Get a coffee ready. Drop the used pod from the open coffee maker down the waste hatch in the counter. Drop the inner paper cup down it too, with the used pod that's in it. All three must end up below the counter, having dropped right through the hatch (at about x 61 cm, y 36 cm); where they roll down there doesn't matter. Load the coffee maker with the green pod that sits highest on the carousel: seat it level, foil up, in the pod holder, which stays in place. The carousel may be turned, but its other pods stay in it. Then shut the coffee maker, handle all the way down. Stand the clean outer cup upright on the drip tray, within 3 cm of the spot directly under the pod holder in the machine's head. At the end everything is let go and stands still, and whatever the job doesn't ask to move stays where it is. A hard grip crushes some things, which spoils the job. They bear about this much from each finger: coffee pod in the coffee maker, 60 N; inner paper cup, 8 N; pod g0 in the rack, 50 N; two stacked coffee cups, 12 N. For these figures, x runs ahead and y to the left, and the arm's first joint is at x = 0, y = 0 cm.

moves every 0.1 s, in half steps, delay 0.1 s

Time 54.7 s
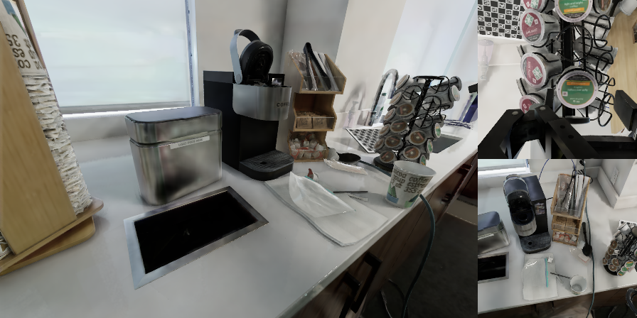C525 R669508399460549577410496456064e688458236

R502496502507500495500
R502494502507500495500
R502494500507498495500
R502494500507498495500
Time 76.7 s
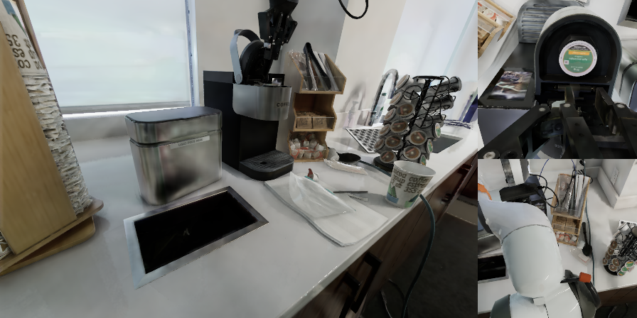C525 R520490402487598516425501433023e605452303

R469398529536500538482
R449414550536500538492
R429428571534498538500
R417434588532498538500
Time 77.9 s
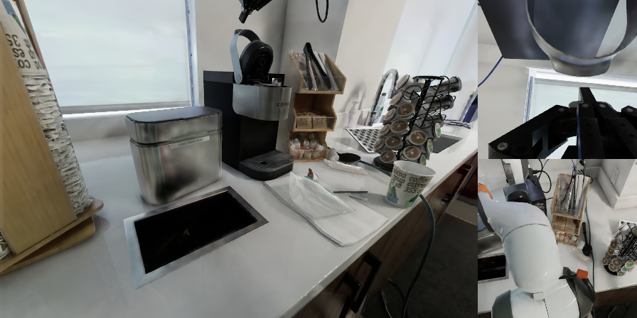C525 R497468426455574551425500433000e602457307

R467556541509500510500
R489556518507500507500
R509552497503500505500
R528528478500502500500
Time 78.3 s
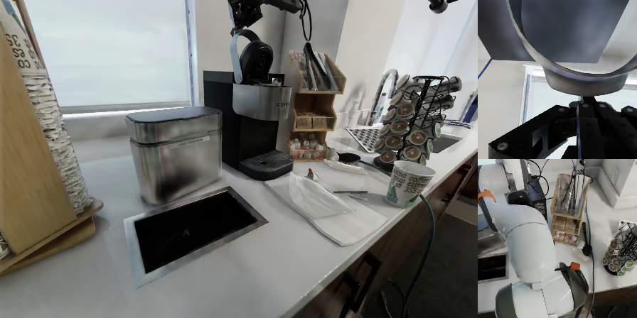C525 R492476432453571552426500433000e598462311

R545512463494502497500
R555508448488502490500
R562504441484502487500
R567504436478502484500
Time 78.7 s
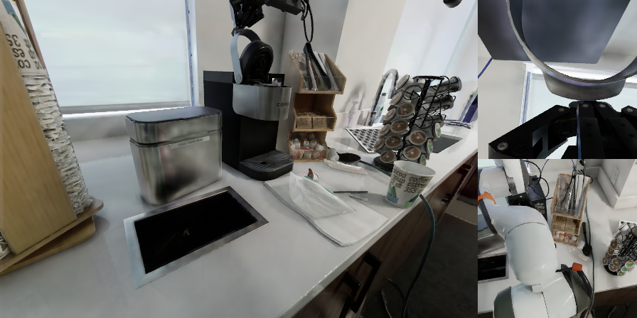C525 R493475430453570553426501433000e601458309

R570504431475502482500
R580502422475502482500
R585498417477502482500
R570504431480502489500
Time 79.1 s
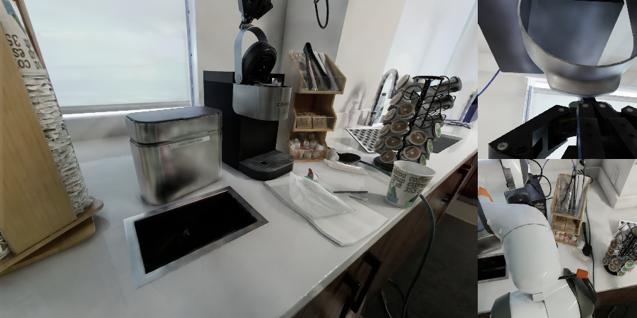C525 R500472423459577548426502433000e604454305

R573510425480502489500
R577518417480500489500
R577522413480500489500
R580534408481500491500
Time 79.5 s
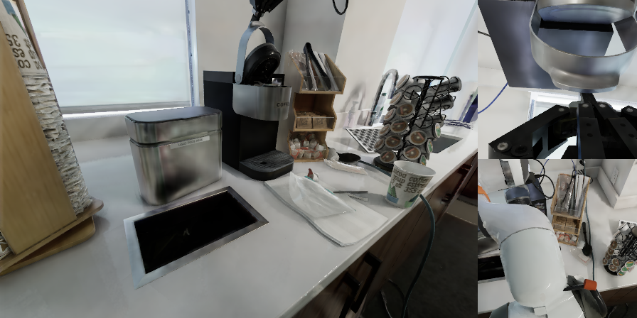C525 R508471415464583543425502433000e608448299

R581544406485500495500
R581552406486500498500
R578566408490500498500
R571576413494498501500
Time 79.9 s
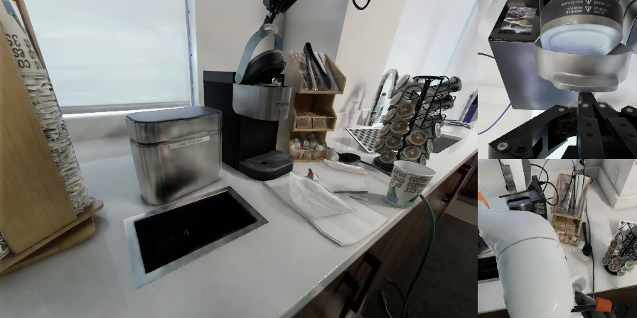C525 R517474406468586539425502434000e615442291

R566580420
R559590427
R556596432
R546584443
